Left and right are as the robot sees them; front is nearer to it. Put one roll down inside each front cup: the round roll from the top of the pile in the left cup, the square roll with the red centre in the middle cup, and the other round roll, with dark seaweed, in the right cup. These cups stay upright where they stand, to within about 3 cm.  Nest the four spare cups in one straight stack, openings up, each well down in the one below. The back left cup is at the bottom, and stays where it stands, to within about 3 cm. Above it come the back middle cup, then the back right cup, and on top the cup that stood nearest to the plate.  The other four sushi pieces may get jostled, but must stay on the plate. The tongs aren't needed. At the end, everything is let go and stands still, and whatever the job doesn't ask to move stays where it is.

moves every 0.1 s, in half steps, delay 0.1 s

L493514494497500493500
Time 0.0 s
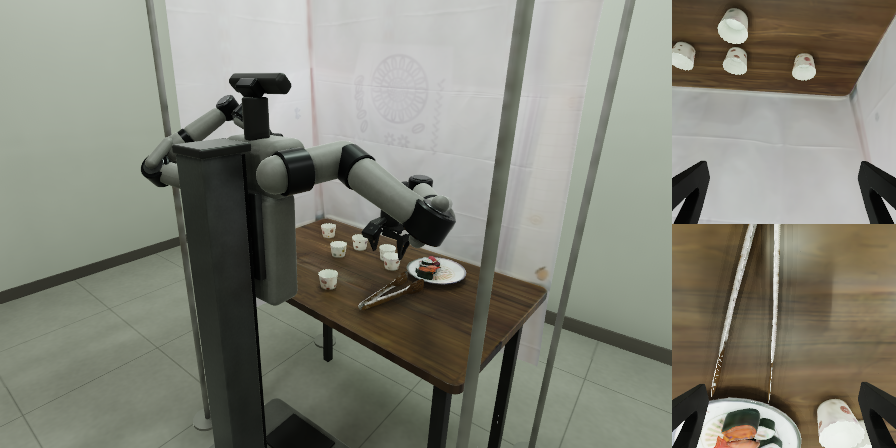C520 R535626520498600502424497565089e543569434 L452569581541583539426505568089e364568545

L489528489495500487500
L481558479483500483500
L479582474472502479500
L487600477466502479500e506584433
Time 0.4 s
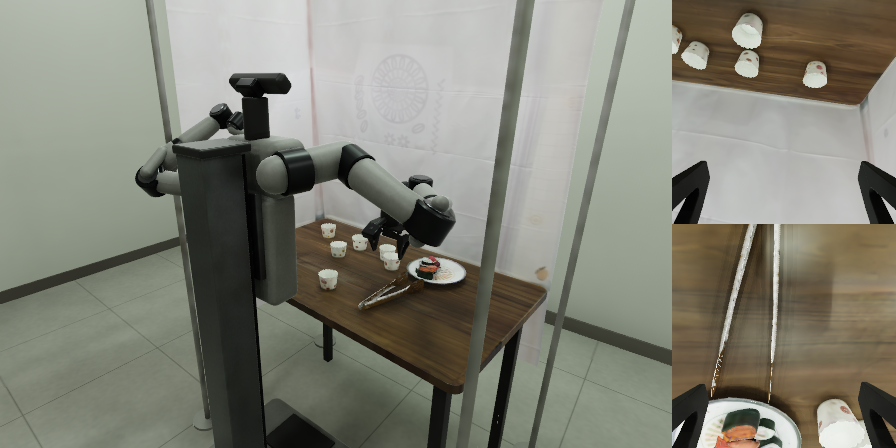C520 R535626520498600502424497565089e543569434 L450577579550581532428518567089e363575537

L498604484465502482500e518582452
L519592493470504484500
L529586497473504487500
L540580497479506489500
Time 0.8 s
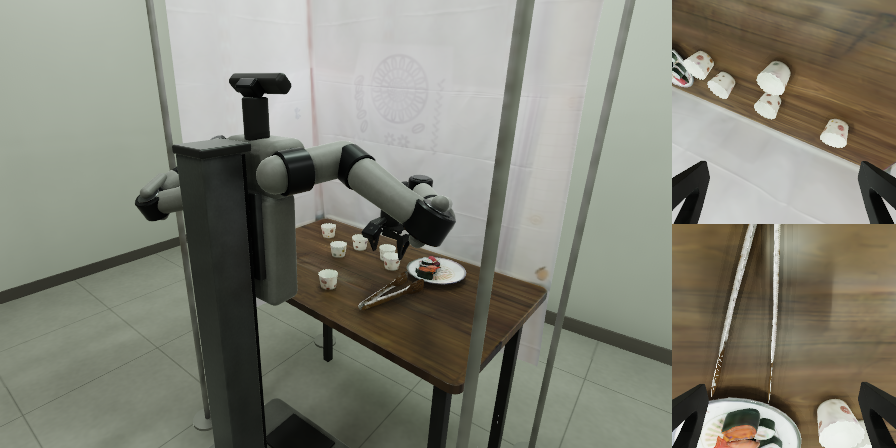C520 R535626520498600502424497565089e543569434 L451600576559580510432543560089e365590528

L545572500480506488500
L551564504482506488500
L551558510483504489500
L553554520484504491500
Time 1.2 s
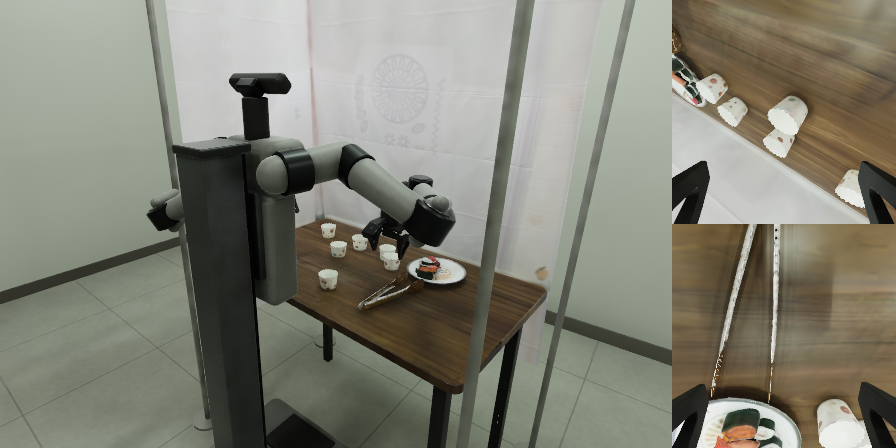C520 R535626520498600502424497565089e543569434 L460617575565576494438557554089e372598531

L556550523484506493500
L563540529486506497500
L567530534487506499500
L573516544490508502500
